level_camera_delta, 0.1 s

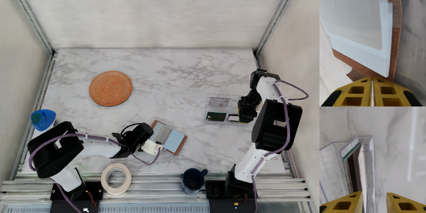R 370 874 460, -6 99 -8, -11 -9 -99, 24. L -50 932 403, 28 75 59, -42 65 -63, 0. Camera 944, 1 86 51, 100 -1 0

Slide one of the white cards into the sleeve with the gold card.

R500504503500500500499 L493510495496501504501
